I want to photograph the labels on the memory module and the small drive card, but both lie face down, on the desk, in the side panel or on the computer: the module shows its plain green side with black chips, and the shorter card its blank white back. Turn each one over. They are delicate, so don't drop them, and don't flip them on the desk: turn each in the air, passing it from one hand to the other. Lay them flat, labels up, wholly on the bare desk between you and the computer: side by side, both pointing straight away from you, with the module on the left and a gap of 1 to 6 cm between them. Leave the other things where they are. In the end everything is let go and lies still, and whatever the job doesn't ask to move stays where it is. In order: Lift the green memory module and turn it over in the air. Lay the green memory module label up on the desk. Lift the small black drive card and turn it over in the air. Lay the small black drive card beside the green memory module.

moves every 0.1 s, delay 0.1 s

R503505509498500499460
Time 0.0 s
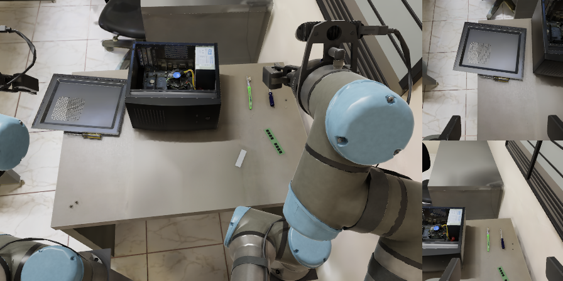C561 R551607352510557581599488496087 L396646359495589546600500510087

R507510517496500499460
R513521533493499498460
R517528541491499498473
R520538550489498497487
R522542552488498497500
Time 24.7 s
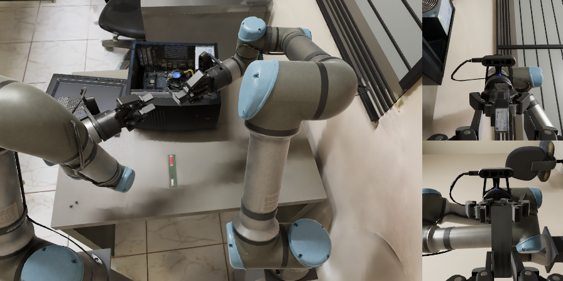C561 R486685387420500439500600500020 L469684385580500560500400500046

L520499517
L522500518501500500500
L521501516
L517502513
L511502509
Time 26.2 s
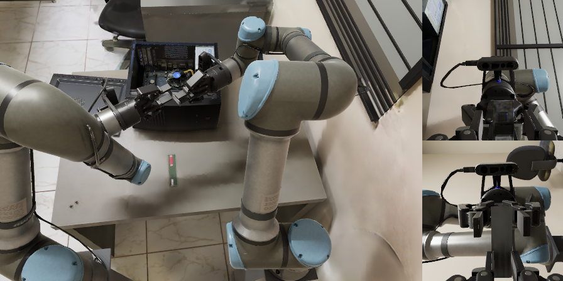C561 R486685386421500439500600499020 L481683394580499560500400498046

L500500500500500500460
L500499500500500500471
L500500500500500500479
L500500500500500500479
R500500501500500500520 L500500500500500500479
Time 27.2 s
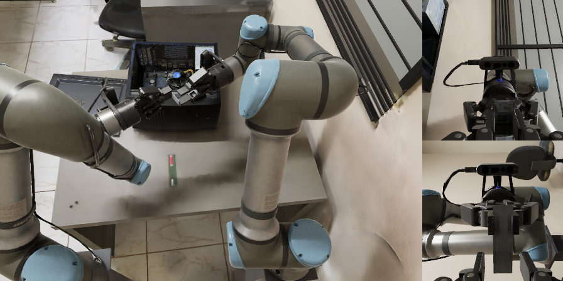C561 R489684388421500439500600500040 L481684394580500560500400499021

R542502532 L500521495496503511490
R545502534 L500524494494504515490
R538501529 L503529491492506521490
R529501522 L504530490490506524490
R514501511 L506532488490507525490
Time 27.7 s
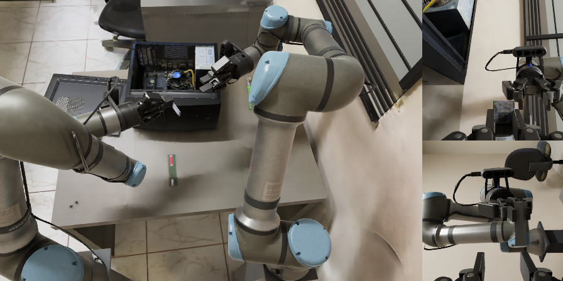C561 R505684401421500439500600500040 L482695392581523554523403507021

R506502505 L506531489490507525490
R500502501 L507532488490507525490
R500502501 L507531488490507526490
R500502500 L508532488490507526490
L509532488490508526490
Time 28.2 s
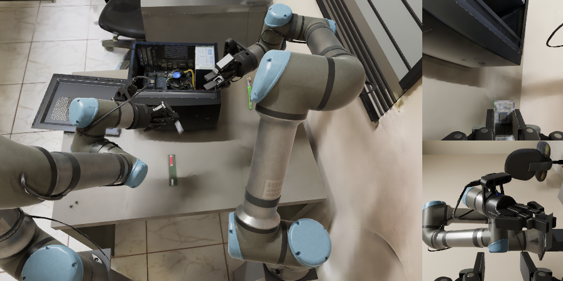C561 R508684403421500439500600500040 L485711386566566537564425518021

L510535487489507526490
L510535487489507526490
L510538486490507526490
L510540487490508525490
L511547486490508526490
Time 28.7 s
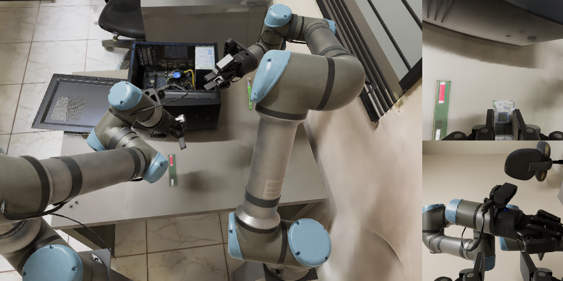C561 R508685403421500439500600500040 L489726380540590519588457519021

L511550486489507526490
L511558486490507524490
L510563487491506521490
L507561491494504514490
L505552495497502508490
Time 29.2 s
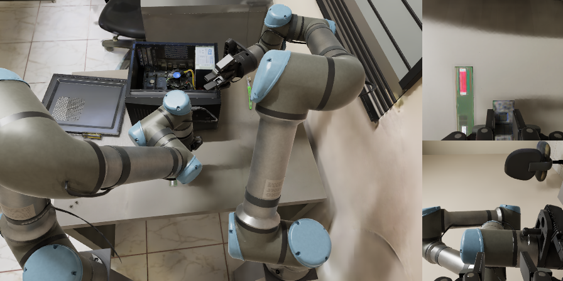C561 R508685403421500439500600500040 L494751374505600501599495513021

L502539499
L501530500
L500520501
L499516500
L500510500
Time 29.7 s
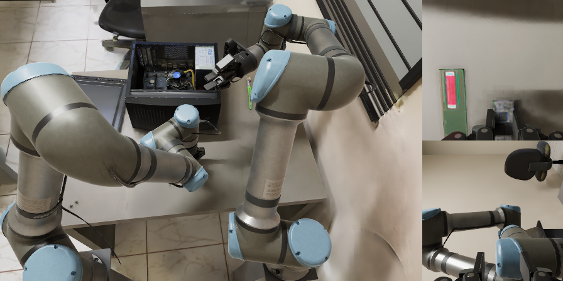C561 R508685403421500439500600500040 L495767373501600500599499512021

L500508500
L500506500
L499505501
L499503500
hold
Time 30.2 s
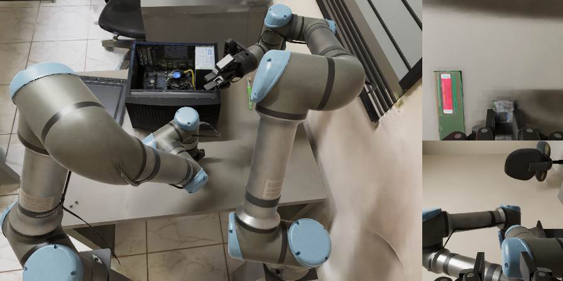C561 R508685403421500439500600500040 L495770373501600500599499512021

hold
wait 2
L500500500500500500514
L500500500500500500512
L500495500500500500512
L500489500500500500506
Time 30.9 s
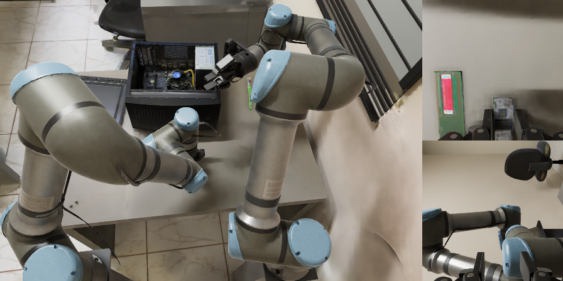C561 R508685403421500439500600500040 L494770373501600500599499512030

L500475500
L501465501
L502450502
L502443502
L501441502
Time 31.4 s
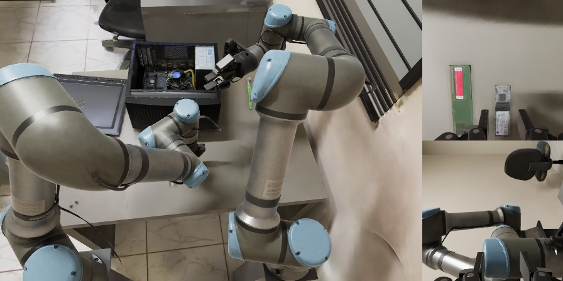C561 R508685403421500439500600500040 L494757373500600499599500512033

L501446501
L501459501
L501468501
L501483501
L501490501
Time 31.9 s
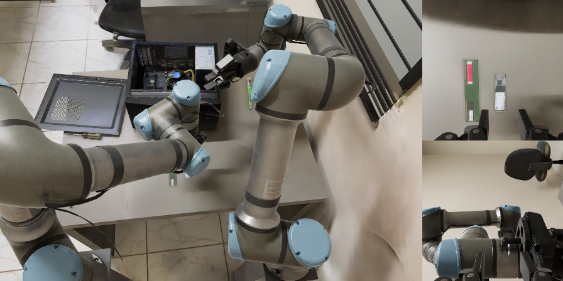C561 R508685403421500439500600500040 L494738373500600499599500512033

L501497501
L501498501
L501498501
L501498501
L501498501
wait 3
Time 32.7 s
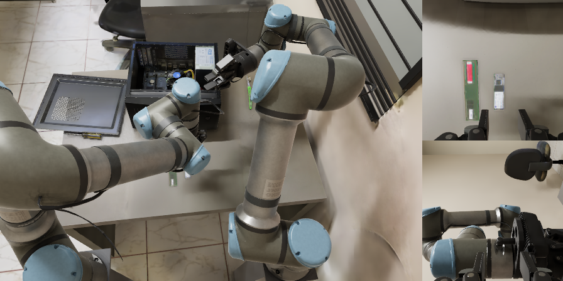C561 R508685403421500439500600500040 L494736373501600500599499512033

hold
hold
hold
hold
hold
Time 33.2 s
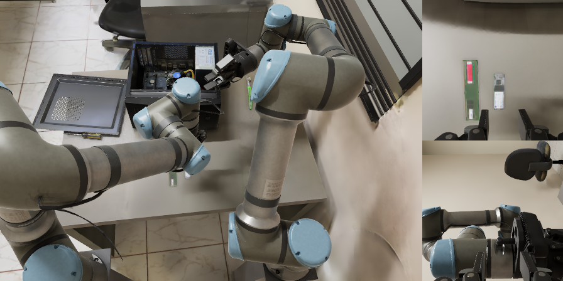C561 R508685403421500439500600500040 L494736373501600500599499512033

hold
hold
hold
hold
hold
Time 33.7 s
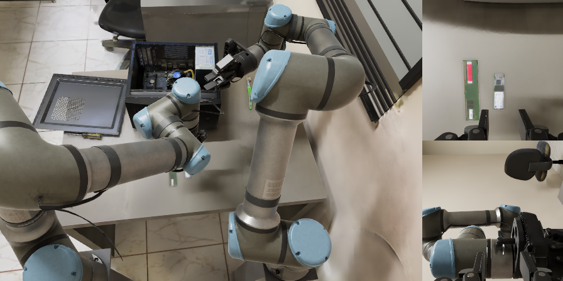C561 R508685403421500439500600500040 L494736373501600500599499512033

done
